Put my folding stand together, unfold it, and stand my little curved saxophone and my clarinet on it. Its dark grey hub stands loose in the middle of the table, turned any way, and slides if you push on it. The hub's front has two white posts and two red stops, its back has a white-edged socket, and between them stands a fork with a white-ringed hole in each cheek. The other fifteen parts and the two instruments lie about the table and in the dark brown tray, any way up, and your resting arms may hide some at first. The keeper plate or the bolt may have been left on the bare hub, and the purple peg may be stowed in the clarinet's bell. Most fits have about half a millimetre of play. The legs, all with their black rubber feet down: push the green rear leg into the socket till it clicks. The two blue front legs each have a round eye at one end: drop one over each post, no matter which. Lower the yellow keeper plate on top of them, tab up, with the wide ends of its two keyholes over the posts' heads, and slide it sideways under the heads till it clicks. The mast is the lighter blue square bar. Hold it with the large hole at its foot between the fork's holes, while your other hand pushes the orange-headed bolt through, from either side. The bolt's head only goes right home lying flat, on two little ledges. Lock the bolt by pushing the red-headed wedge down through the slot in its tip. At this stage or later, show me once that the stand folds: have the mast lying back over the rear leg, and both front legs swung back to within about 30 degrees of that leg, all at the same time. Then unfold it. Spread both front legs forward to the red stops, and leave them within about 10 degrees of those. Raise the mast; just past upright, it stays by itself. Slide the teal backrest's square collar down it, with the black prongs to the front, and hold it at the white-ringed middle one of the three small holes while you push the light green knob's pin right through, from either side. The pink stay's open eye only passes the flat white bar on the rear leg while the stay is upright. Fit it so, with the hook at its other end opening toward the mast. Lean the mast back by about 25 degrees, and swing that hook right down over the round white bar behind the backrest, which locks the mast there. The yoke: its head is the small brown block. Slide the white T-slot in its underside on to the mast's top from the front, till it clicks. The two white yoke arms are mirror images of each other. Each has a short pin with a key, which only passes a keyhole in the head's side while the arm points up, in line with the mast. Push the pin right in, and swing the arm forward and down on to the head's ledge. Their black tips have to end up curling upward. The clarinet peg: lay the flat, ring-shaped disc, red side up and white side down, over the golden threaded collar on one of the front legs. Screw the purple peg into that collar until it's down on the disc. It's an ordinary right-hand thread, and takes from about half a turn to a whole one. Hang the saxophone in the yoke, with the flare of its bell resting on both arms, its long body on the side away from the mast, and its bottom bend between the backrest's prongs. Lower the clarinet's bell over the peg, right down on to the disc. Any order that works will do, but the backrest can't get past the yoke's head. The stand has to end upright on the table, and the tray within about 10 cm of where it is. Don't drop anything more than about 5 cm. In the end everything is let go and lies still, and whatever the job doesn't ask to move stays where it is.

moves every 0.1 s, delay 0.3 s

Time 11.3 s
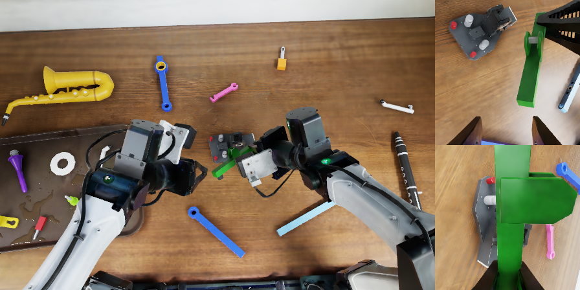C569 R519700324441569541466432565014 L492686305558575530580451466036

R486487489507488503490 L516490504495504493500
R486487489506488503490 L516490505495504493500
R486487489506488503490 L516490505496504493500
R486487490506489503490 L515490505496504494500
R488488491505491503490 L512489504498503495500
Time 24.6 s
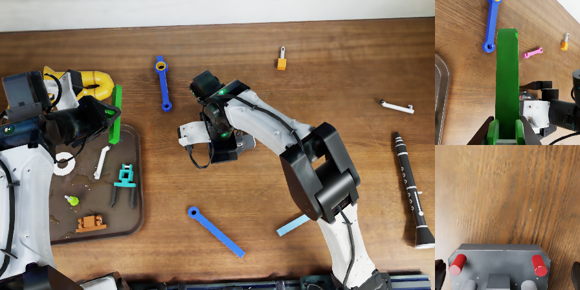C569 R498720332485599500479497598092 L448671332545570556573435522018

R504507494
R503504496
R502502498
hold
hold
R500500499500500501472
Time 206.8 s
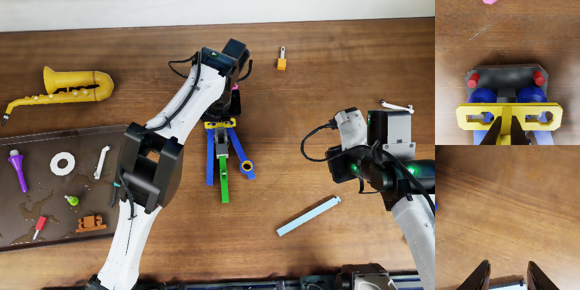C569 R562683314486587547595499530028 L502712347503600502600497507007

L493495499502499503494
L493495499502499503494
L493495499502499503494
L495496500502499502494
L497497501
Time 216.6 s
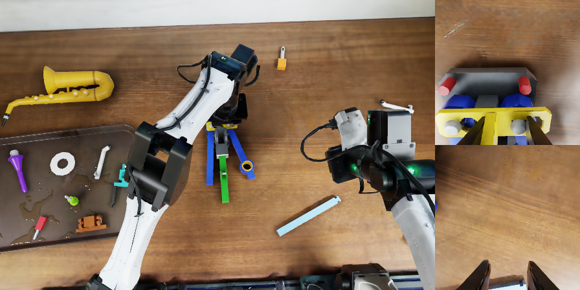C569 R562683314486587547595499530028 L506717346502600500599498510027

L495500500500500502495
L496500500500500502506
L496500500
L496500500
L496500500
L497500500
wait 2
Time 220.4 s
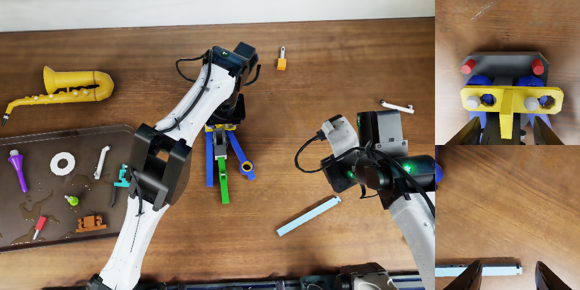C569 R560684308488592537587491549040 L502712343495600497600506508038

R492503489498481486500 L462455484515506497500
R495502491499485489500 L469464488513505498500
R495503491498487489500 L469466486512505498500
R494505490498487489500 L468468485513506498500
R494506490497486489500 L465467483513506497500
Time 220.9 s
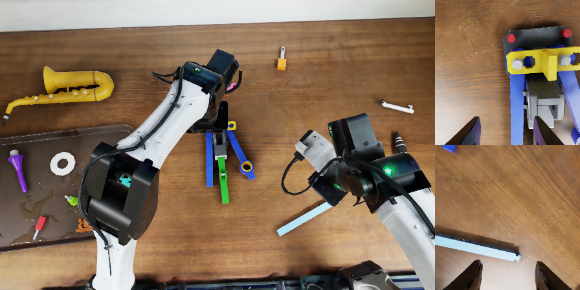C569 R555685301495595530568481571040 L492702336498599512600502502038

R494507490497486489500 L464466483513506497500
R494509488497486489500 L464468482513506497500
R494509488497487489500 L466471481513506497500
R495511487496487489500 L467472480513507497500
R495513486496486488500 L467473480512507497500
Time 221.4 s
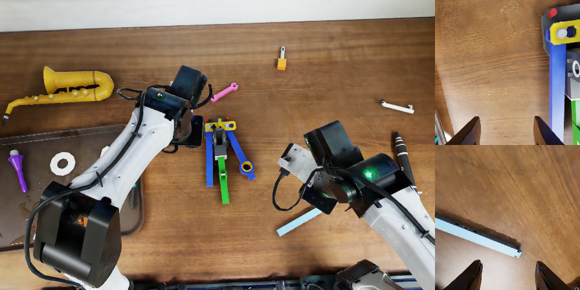C569 R551687298501596527552477582040 L478697327500598522600501496038

R496514486496486488500 L469474480512507497500
R497516485495486488500 L470475480512508496500
R498517484495487487500 L471475479513509496500
R498517484495487488500 L472475480513509496500
R497518484495485487500 L474475479513510496500
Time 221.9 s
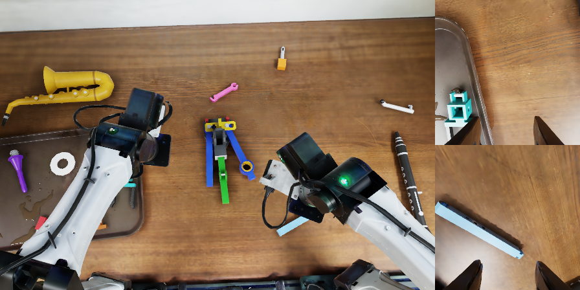C569 R546689293507597525534475591040 L462693318500595532600503492038

R497520483495484486500 L474475479513511496500
R499517486495487487500 L483479484511510496500
R500517486495486487500 L496483490508510497500
R499519486495484486500 L506488496506508497500
R498522484495481484500 L507489497505506497500
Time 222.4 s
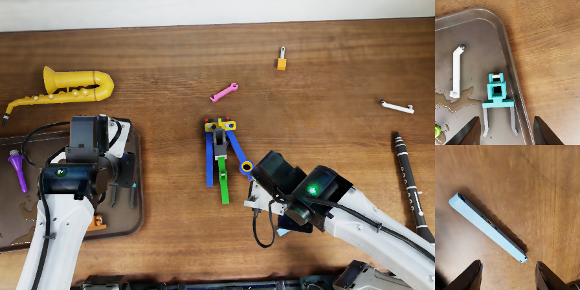C569 R542694288515597522513477596040 L447687309503590543599502489038

R499523485494480483500 L505488498505504497500
R500522487495479484500 L504487499505503497500
R501521489495480485500 L504487499505502497500
R504516492497485488500 L503489499504501497500
R504514495497486489500 L502493500503501498500
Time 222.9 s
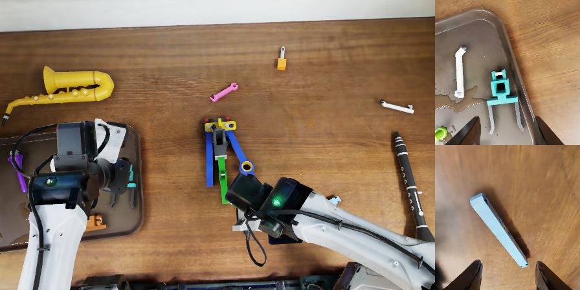C569 R539701283526595519489483598040 L447687308506590544598502482038

R505513496497486490500 L501496501
R504514496497486490500 L501498501
R505512496497488491500 L500498501
R506512497497489491500 L499498501
R507512497497489491500 L499498501
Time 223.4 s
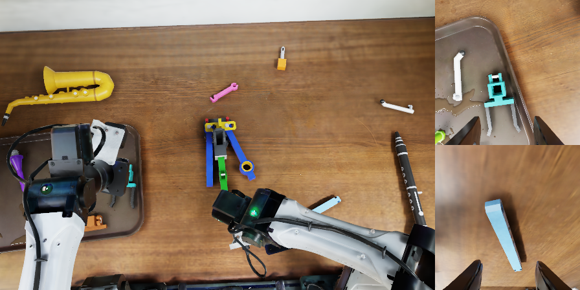C569 R538706280534592521469490595040 L448684307509588547598500480038

R507513497497488490500 L499498501
R507511497498488491500
R507508497498491493500
R507505498499494495500
R507505499499496496500
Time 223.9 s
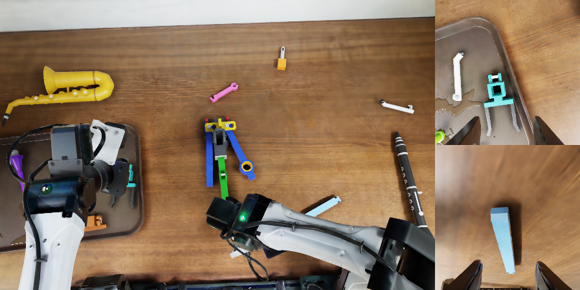C569 R537709279539589522458496591040 L448684307510588547598500480038

R507505498499497496500
R507505498499497496500
R505503498500497497500
R503502500
hold
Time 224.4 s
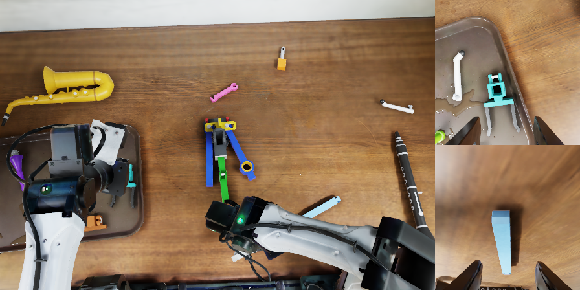C569 R538710279540589523454498589040 L448684307510588547598500480038

hold
hold
hold
R506508502
R510515504500501499500
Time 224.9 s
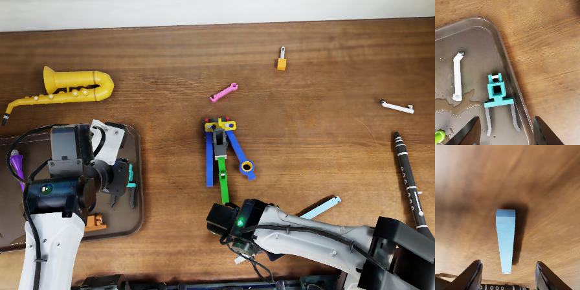C569 R539711279542588524451499587040 L448684307510588547598500480038

R511513503
R511512504
R510511505
R511511504
R508506503
R507505503
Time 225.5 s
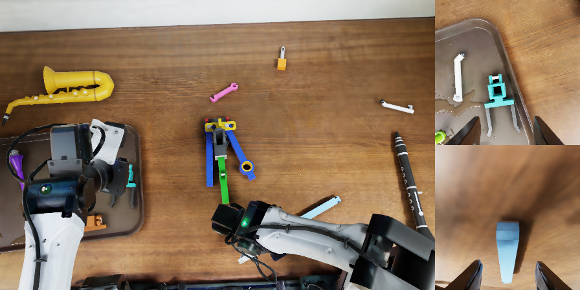C569 R541716280541588525451499587040 L448684307510588547598500480038

R505506504
R506507503
R507507503
R507507503
R506506503
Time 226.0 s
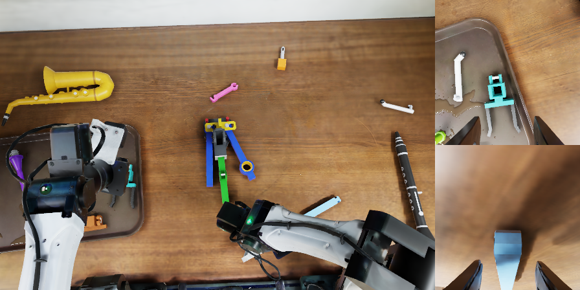C569 R543720281542587525451499587040 L448684307510588547598500480038

R505504502
R504502502
R503501502
R502500501
R502500501
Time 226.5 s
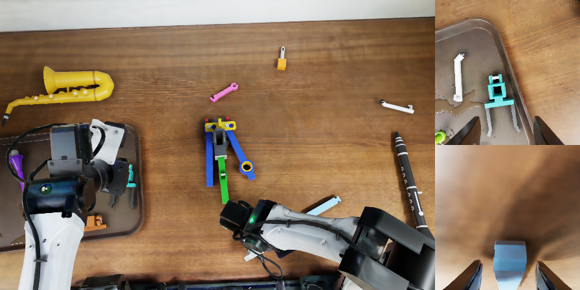C569 R545722281542587525450499587040 L448684307510588547598500480038

R502500501
R502500501
hold
hold
hold
R500500500500500499468
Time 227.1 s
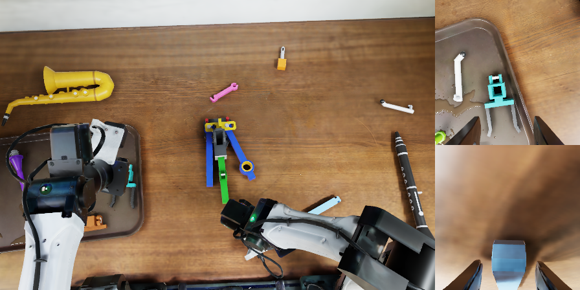C569 R545722282542587524451499587040 L448684307510588547598500480038

R500500500500500499468
R500500500500500500486
R499499500500500500491
R499499500500500500491
R499499500500500500491
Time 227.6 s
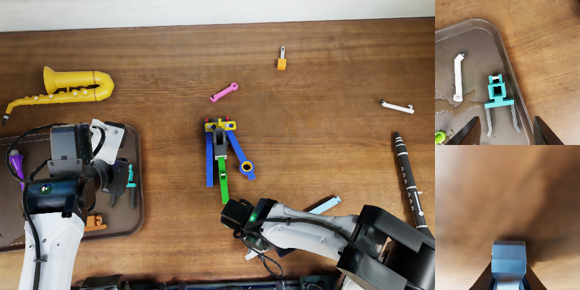C569 R545722282543587524451500587017 L448684307510588547598500480038

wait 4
R500489500
R501478500
R494475504500506504490
R484476509502512509490
R480480510501518512490
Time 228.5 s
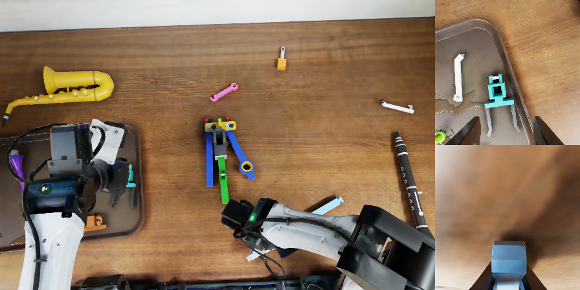C569 R547721281546586522451504587017 L448684307510588547598500480038

R480483509500522512490
R478485509499524512490
R476486509498525512490
R475488508498525511490
R473489508497525511490
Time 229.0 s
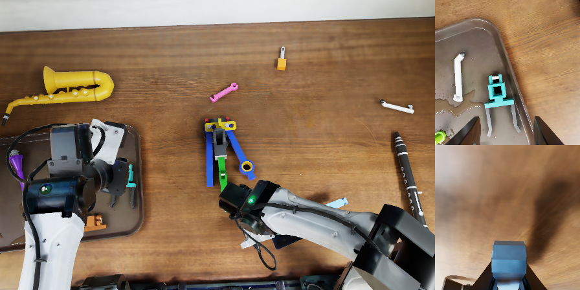C569 R544712283544589514466502594017 L448684307510588547598500480038

R471489509497525511490
R470489511497526511490
R469489511497526511490
R468489511497526511490
R467489512497526511490
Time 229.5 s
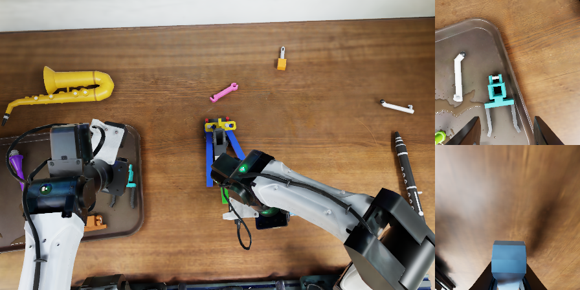C569 R536707288537593498495504600017 L448684307510588547598500480038

R466489512497527511490
R465489513496527512490
R464489513496527512490
R463488514496526511490
R462488513495526511490
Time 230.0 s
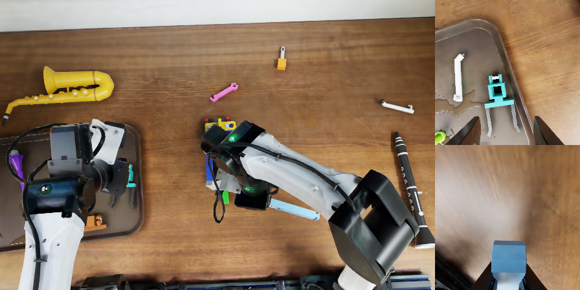C569 R525704293526596486525507597017 L448684307510588547598500480038

R461488514495527511490
R461487514495527511490
R461487514495527512490
R461486514495527512490
R461486514494527511490 L506494495505498503500
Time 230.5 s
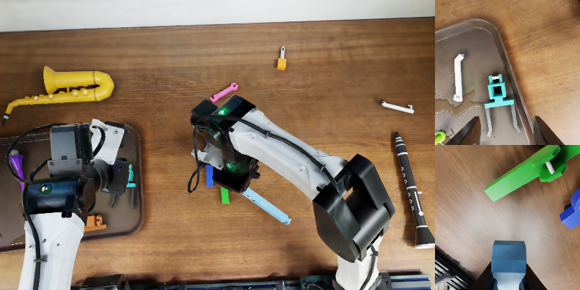C569 R512700300511597478551514585017 L448684307510588547598500480038

R461485515494527511490 L512489491510496507500
R461485515494527511490 L521490486513494510495
R461485515494527512490 L524501482511491510495
R462484515493527512490 L522510482508488510500
R462484516493527512490 L518512485508486510500
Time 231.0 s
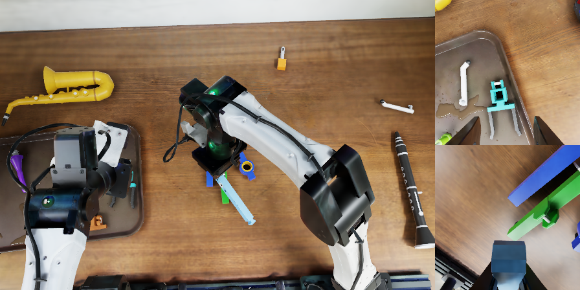C569 R499697306493596474573522565017 L451678306506583556598507479037

R461483516494527513490 L517513488510484510500
R461482516494527513490 L517514490512483510500
R463481513493525512490 L519516492514483511500
R467482510493522511490 L519517494516483512500
R473485507494517510490 L510515496514484510500
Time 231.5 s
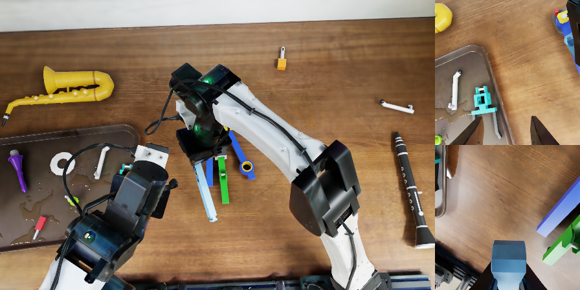C569 R487694312476594475586532539017 L466677300497574568596521482034

R481488502496511508490 L506512500515485509500
R485490500497506506490 L505509503516487507500
R488491499498503506490 L508510503515490507500
R489491499498501506490 L507506503514492505500
R490491499499501506490 L504502502511494503500
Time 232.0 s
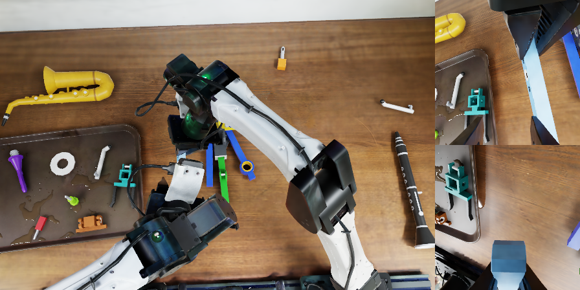C569 R479691316465591479591539517017 L477682298479563575593536496034

R490491499499500506490 L503501504510495503500
R492492500499500505490 L503501506510496503500
R494493500500500503490 L504503506509497504500
R496495500 L505503506509498504500
L505503506509498504500
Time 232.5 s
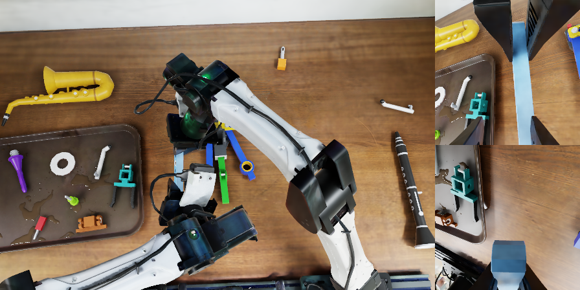C569 R478690316462590478590541514017 L479685299469552579590542508034

L504503505508498504500
L503501503507499503500
L503499501506500501500
L503498500505500500500
L502500499504500501500
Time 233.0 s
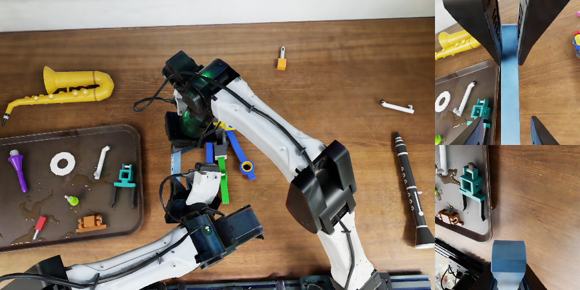C569 R477689317460589478589543514017 L480687302464545581588546513034

L502500499503500501500
hold
hold
hold
hold
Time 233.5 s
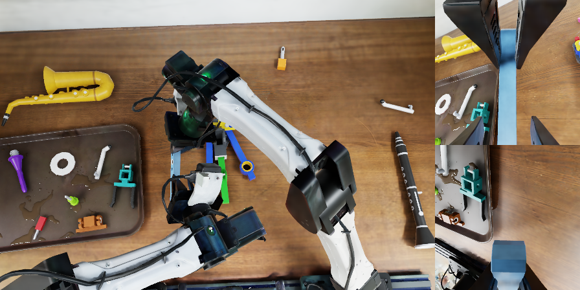C569 R477689317460589478589543514017 L481687302463542583588546515034

hold
L496505505500501500500
L492508510501501500500
L488509507499502504500
L482510505498502508500
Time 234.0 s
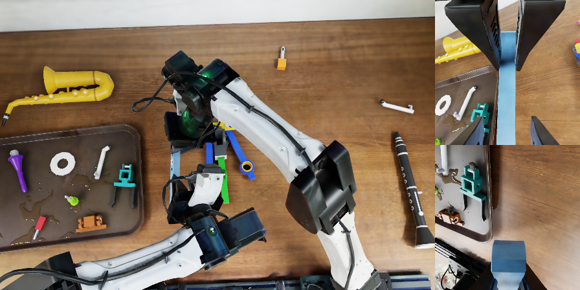C569 R477689316460589478589543514017 L481686303464541584588544516034

L484510506498502506500
L483510505498502507500
L485508505497502507500
L487508505496502507500
L488507504496501506500
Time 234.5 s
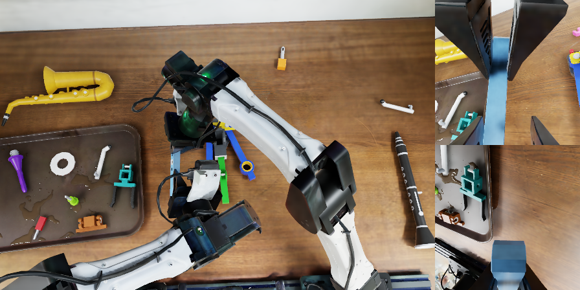C569 R477689316460589478589543514017 L481689306467539586590539517034

L489508504496501505500
L490509504496501504500
L490510504495501503500
L491510501495501503500
L492509499495502503500
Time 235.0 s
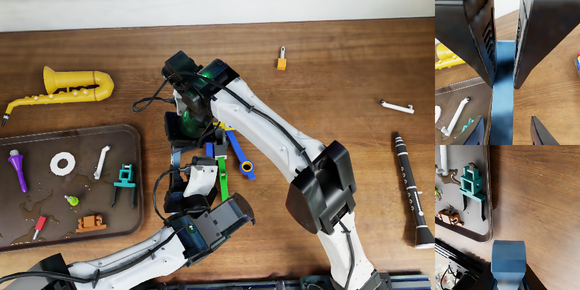C569 R477689317460589478589543514017 L479689309466537587589542517034

L494509499496502502500
L494508499496501502500
L494507498496501502500
L494507498496501501500
L494506498497501501500
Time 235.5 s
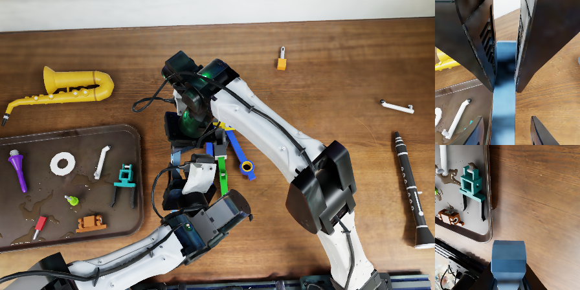C569 R477689317460589478589543514017 L478690310466537586588544516034

L497504499
hold
hold
hold
L499499500500499500473
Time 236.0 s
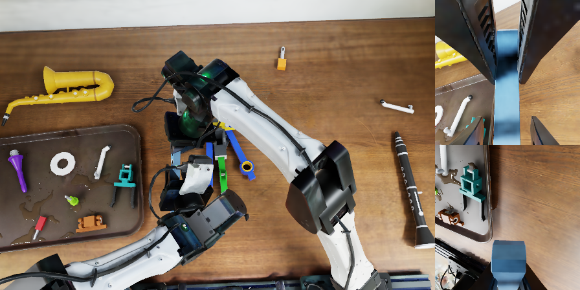C569 R477689317460589478589543514017 L476692310466539585588546514034

L499499500500499500473
L500499500500499500489
L500499500500500500491
L500499501501500499491
L500499500500500500491
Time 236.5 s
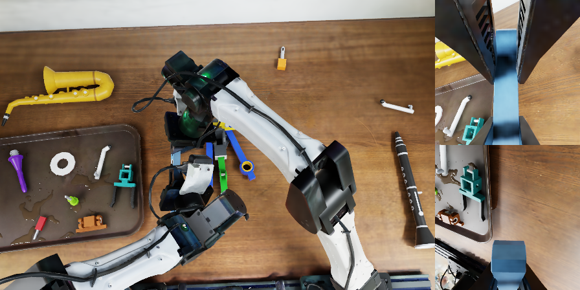C569 R477689317460589478589543514017 L476692310466539585588546514017

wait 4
R500501500500500500514
R500501500500500500514
R500500500500500500511
hold
L500498501
hold
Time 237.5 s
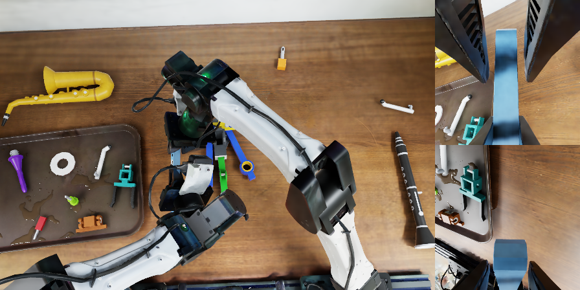C569 R477689316460589478589543514030 L476692309466540585588546513017

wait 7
R506490503
R512479506
R517472510502501500500
R519473514504501500500
R525484520510504497500
R528492525516506495500
R535499527520508493517
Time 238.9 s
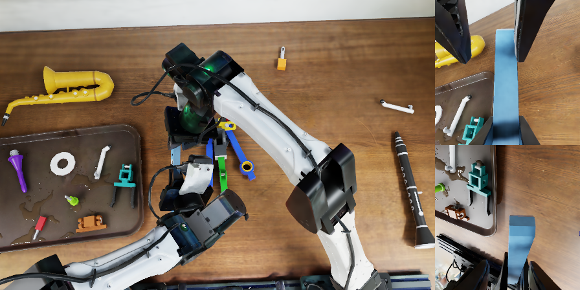C569 R478682317460589479589543514030 L476692310466540585588546513017

R543499528522510491517
R548501530522511491508
R550506531521511490500
R543507524515509491500
R542509523514508490500
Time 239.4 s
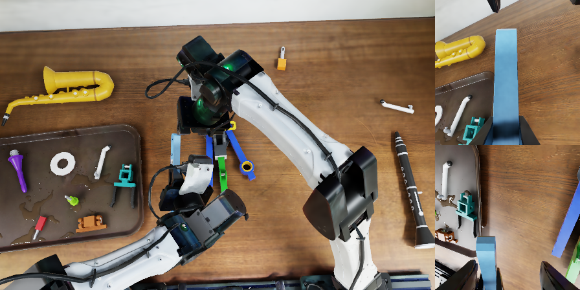C569 R485682326462592500591538516046 L476692310466540585588546514017

R542510525516507491500
R542508524516506492500
R545509524515507491500
R545510525516507491500
R545511525515507491500
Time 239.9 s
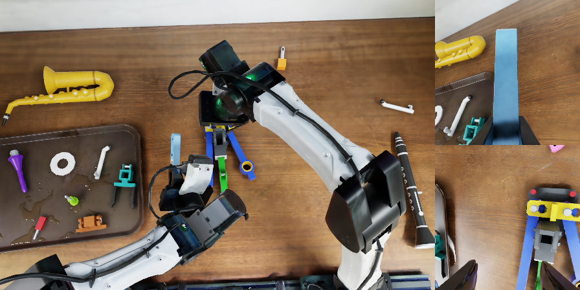C569 R497688337469592523595529512046 L476692310466540585588546514017

R546513524515507491500
R546513525515507491500
R546513523514507490500
R546513523514507490500
R545514524515507490500
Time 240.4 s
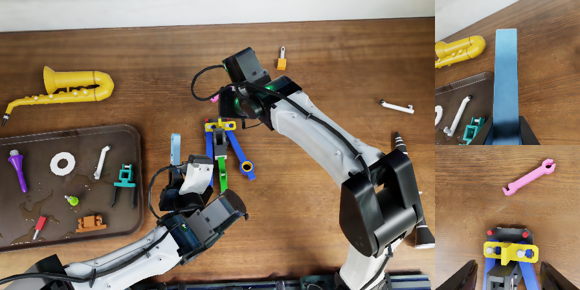C569 R508694349476587543597522509046 L476692310466540585588546514017

R545516523514507490500
R545520522513508489500
R545524522512508489500
R544530519509508488500
R545538518507509488500
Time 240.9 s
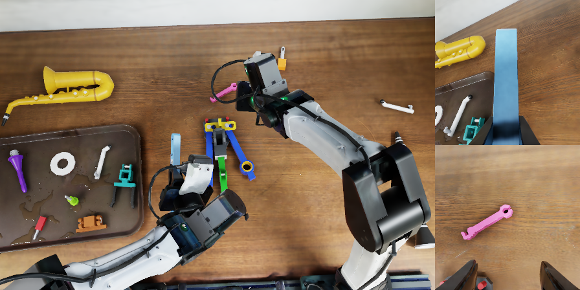C569 R520699362483575564598517506046 L476692310466540585588546514017

R544538519509509488500
R540535515507509488500
R538534512506509488500
R534529511506509489500
R533527509505508490500
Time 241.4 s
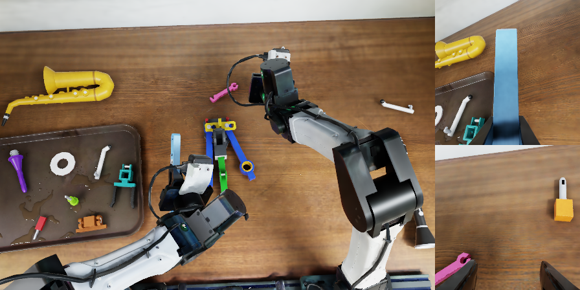C569 R530705375493560580599512500046 L476692310466540585588546514017

R531527506503508491500
R526522500500506492500
R523520499500506493500
R521516501502506493500
R522518501501506493500
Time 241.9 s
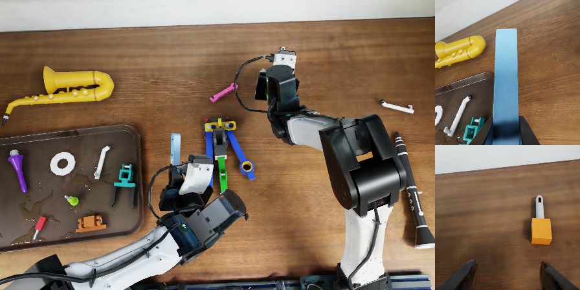C569 R537711382502548587600506494046 L476692310466540585588546514017

R522519500500506493500
R522515502501506494500
R521513503502506495500
R520513503502506495500
R518510501500505495500
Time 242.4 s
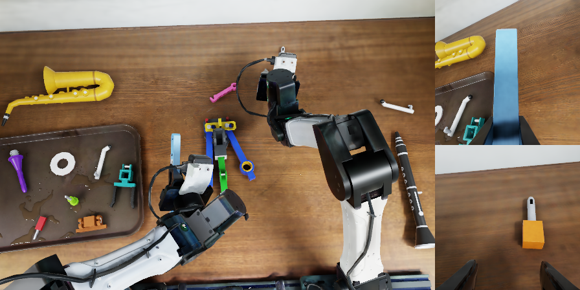C569 R539714384506543590600504491046 L476692310466540585588546514017

R516507500499504495500
R515503500500504496500
R514503500500504497500
R514504500499504497500
R514505500499504497500
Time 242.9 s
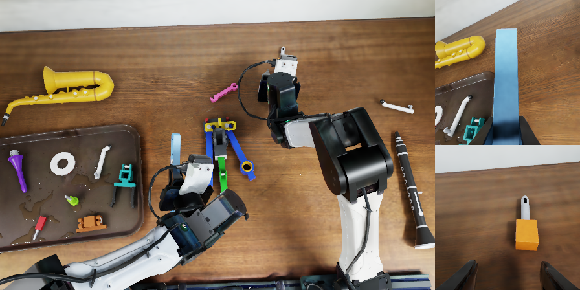C569 R541716385509541591599502490046 L476692310466540585588546514017

R512504500499503497500
R508504499499502498500
R503502499
R501502499
R500502499
